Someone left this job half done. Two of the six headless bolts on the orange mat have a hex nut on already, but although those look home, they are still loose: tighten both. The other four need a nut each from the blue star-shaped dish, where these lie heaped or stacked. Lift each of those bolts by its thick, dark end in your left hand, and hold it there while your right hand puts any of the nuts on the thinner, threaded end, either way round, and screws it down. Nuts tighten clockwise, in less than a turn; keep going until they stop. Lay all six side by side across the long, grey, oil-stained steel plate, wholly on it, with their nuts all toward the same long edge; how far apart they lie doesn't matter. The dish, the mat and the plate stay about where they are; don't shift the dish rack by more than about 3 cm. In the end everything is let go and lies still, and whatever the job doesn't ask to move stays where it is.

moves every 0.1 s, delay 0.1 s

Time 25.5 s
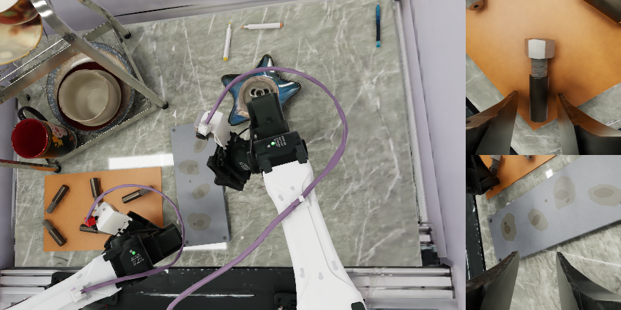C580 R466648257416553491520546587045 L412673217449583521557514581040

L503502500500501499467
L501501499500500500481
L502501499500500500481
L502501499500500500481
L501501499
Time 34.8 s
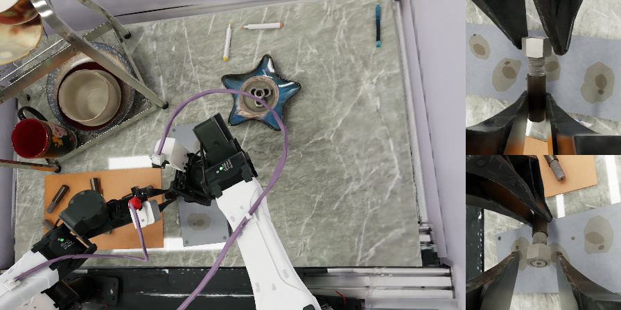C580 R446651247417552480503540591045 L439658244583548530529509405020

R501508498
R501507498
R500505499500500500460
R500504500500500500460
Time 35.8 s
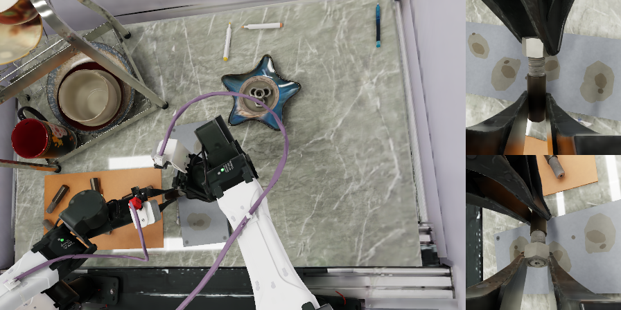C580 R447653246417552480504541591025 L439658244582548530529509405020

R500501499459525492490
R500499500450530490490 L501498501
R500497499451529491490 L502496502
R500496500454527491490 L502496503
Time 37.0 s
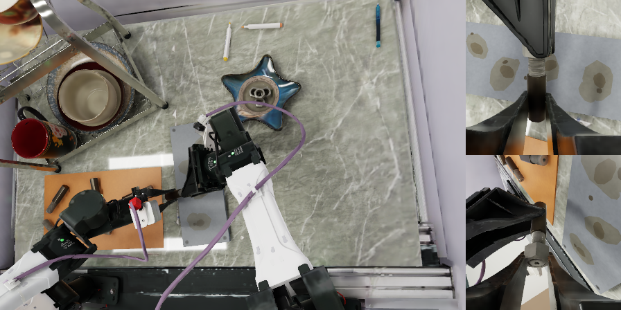C580 R447653247417552480553585501025 L439658243583548529529508405020

R500500500504497501490
hold
hold
R500500500502499500520
R500500500502499500520
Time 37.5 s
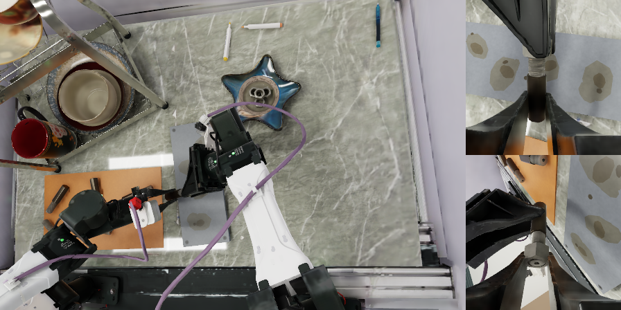C580 R447653247417552480553585501025 L439658243583548529529508405020

R500500500502499500519
L498504498
L497507496497500502490
L497507495496500503490
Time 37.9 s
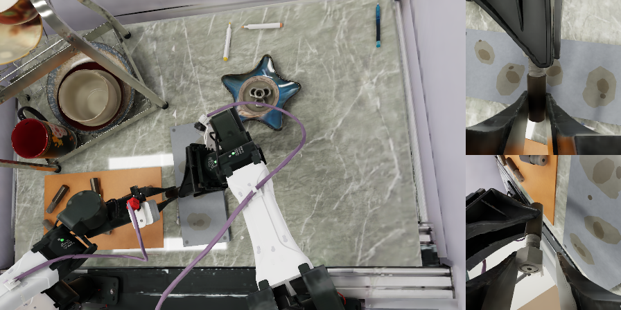C580 R447654247417552480553585502044 L440656245584545531530511405020

L497507495496500502490
R509494502 L497507495497500502490
R517489504 L497506496497501502490
R528486514503501496500 L499504503497501503490
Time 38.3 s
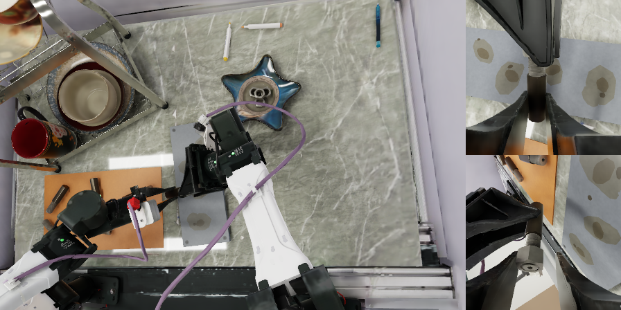C580 R447654246417552480553585503044 L440657245583546531530511405020

R536482524507502493500 L500502509497501504490
R536484527508502492500 L502499513498501503490
R535491529510502487500 L504495521498503505490
R534498528510502483500 L505494525497504508490
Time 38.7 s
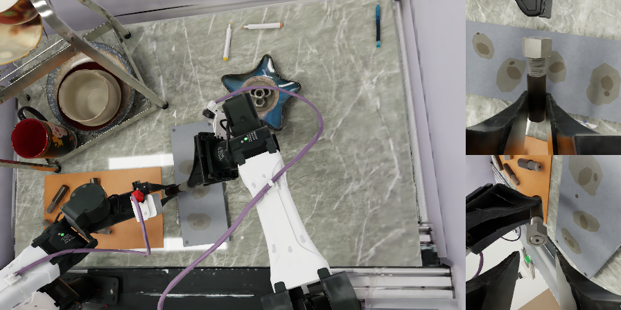C580 R455649254419557486556582510044 L440658247581550530530508405020

R527502522507502485500 L505496520497505507490
R528505526509503483500 L504497520496506509490
R531507531510504482500 L502501518494507511490
R526506528508504484500 L501502514493506510490
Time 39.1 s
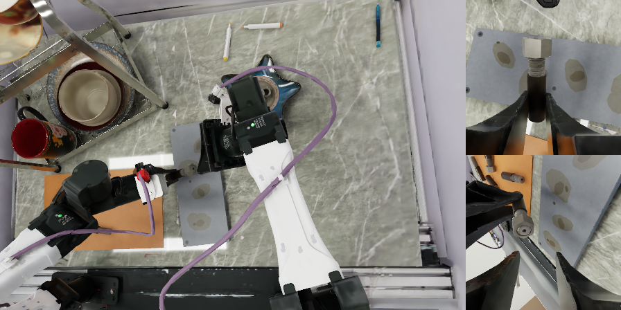C580 R461648262427569494567572518044 L441655256578556529529509405020

R528505533510504484500 L501501518494506511490
R530505534511505482500 L500502516493507512490
R527505529510504485500 L500503512493506511490
R529504533511505483500 L500504516493506511490
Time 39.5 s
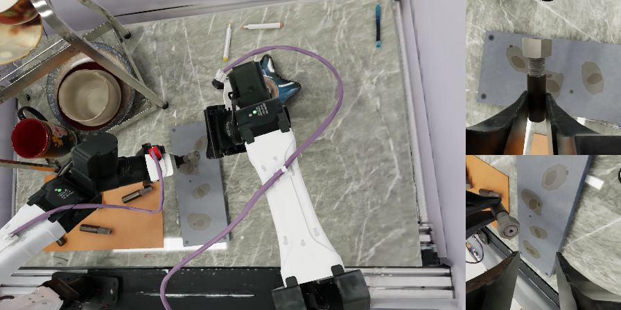C580 R466649271438578505576559525044 L443654265573564523524508403020

R531504536512505482500 L497507515492506512490
R527503533511505485500 L496507512493505511490
R530504536512505484500 L496509515493505512490
R532504538513505482500 L494512513492505513490
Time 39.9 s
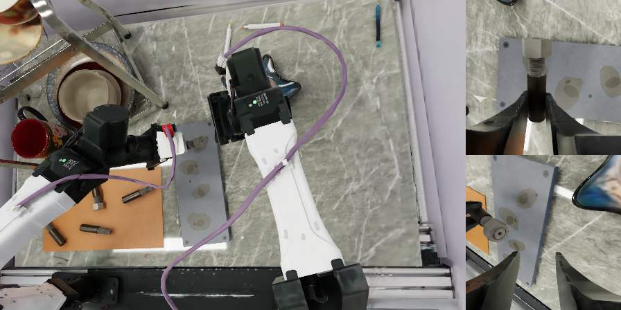C580 R471650280449585516584545529044 L445654273568571518520506402020

R528502536512505485500 L495510510493504512490
R530502539514505484500 L495518510493504512490
R532502541515506482500 L492526505491504514490
R528501539514505485500 L493523503492504512490
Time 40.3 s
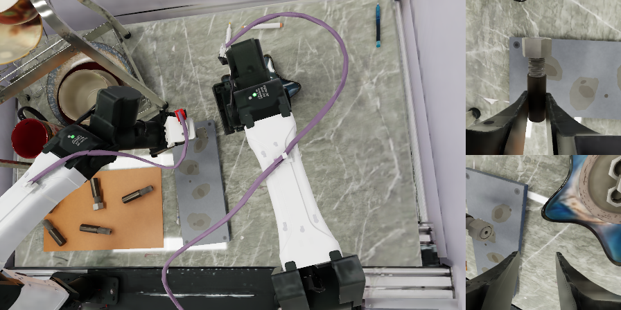C580 R477652288462589525590530532044 L445656279562577513516503401020

R530501544516505484500 L492526499494503509490
R530502543516505484500 L490525491494502507490
R529500541516505485500 L491519490495502505490
R527502539514505488500 L493518490496502503490
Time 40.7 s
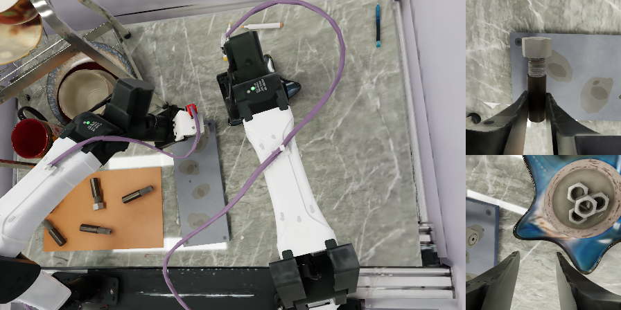C580 R482654297475590536593513533044 L445662282557582510514501401020

R524503535511505492500 L493520489496502503490
R522503533510505494500 L494520489496501503490
R520503529508504495500 L495517491496501502490
R518501525507504496500 L496514493497501502490
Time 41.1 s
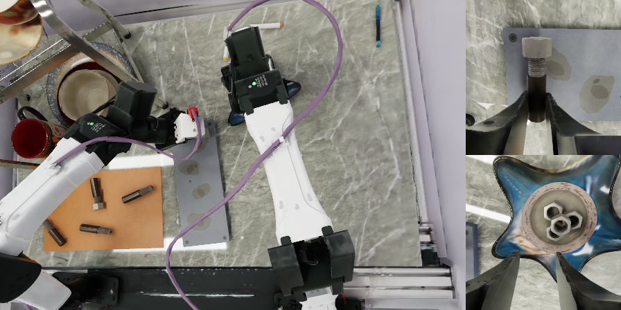C580 R486657304482588543594504533044 L444665281556583508514500401020

R515497522507503497500 L497513493497501501490
R512498518507503498500 L496515492497501502490
R511500515506503499500 L496516492497501502490
R510502513505504499500 L496516492497501502490
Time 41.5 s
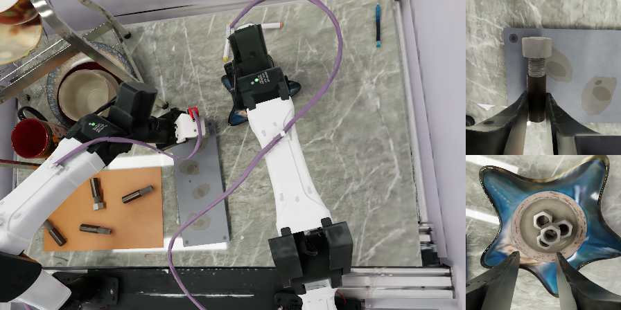C580 R487659307483588545594501533044 L444666281556583509514501401020

R510506510504504499500 L496516492497501502490
R511507508503504499500 L496515491497501502490
R511505508502504499500 L496514491496501502490
R510501508503504500500 L496512491496501502490
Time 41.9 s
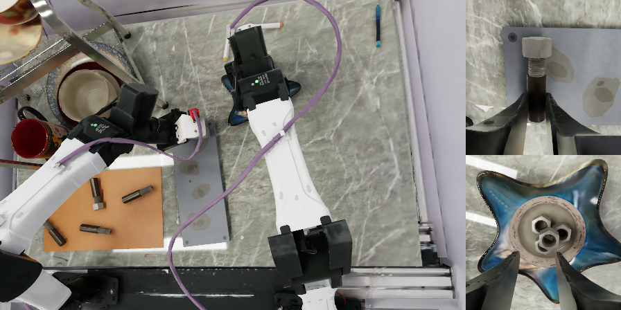C580 R487660308484587546594500533044 L444667281556583509514501401020

R510499509503504500500 L497511492496501502490
R510499509503504500500 L497510492497501501490
R510499508503504500500 L497510492497501501490
R509499507502503499500 L497509492497501501490
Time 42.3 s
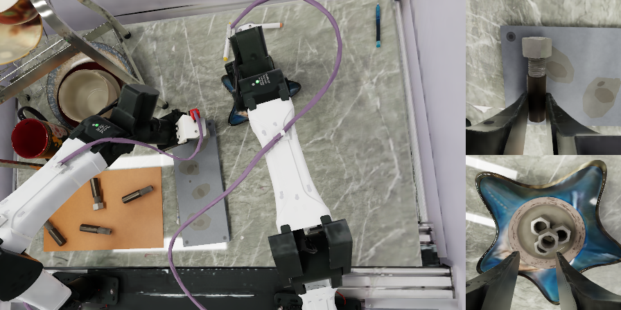C580 R488660309484587547594500533044 L444668280555583508514500401020

R506500505502503499500 L498506494497501501490
R502501502 L499502496
L500501497
R498501499 L500501497
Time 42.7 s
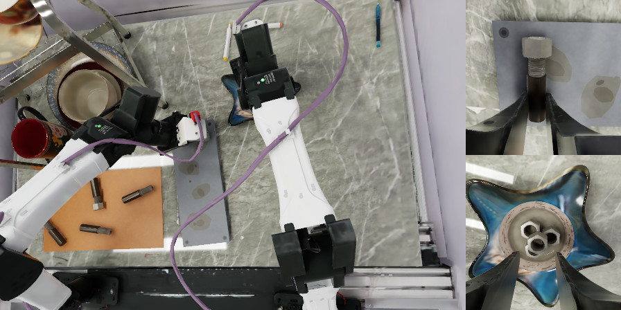C580 R490660311486586550595498530044 L443670279555584507514499401020

R498502498 L500500497
R498501498 L500500497
R499501498 L500500497
L500500497
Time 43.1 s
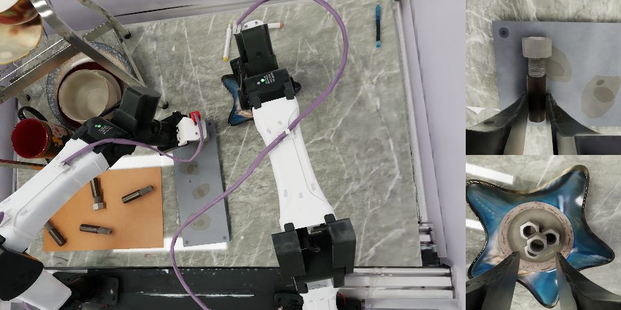C580 R490660311486586550595498530044 L443670279555584507514499401020

L500500497
L500500497
R499498500 L500500498
R499498500 L500500498
R500498500
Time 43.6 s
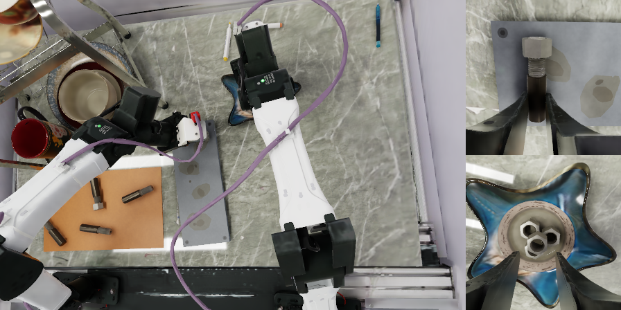C580 R490661311486586549596498530044 L443670279555584506513499401020

hold
hold
hold
hold
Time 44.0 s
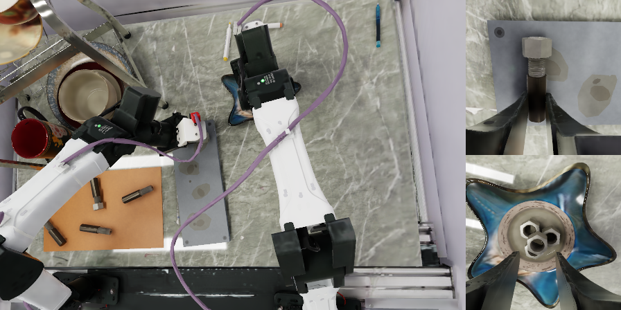C580 R490661311486586549596498530044 L443670279555584505513498401020

hold
hold
L500500501501500500519
L500500501501500500519
L500500501501500500518
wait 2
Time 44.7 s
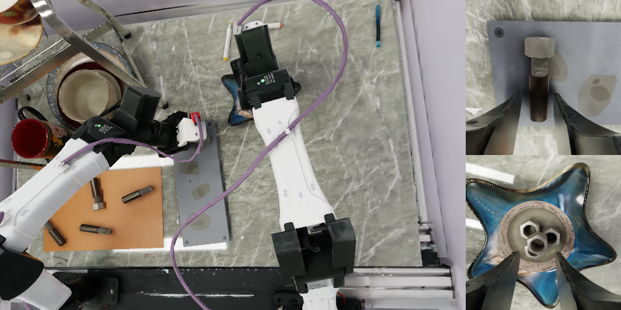C580 R490661311486586549596498530044 L443670278555584505513498401038

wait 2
L499499501
L499497501
L498488499
L498480498
L495464495501500500507
L492449493501499500507
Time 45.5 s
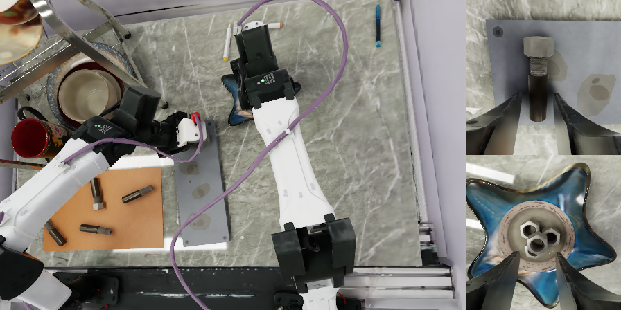C580 R490661311486586549596498530044 L443670278554584504513497401039

L482446485502497500505
L473449477502495500500
L464459470502493501500
L467476475500493502500
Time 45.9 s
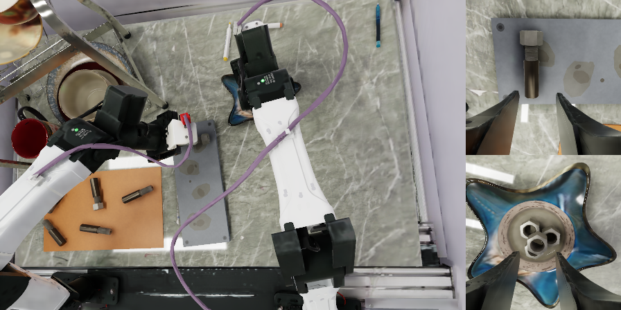C580 R490661311486586549596498530044 L441658274555583506513499401045

L465491476498492503500
L463499476498491504500
L457504471498490505500
L466497480501491503500
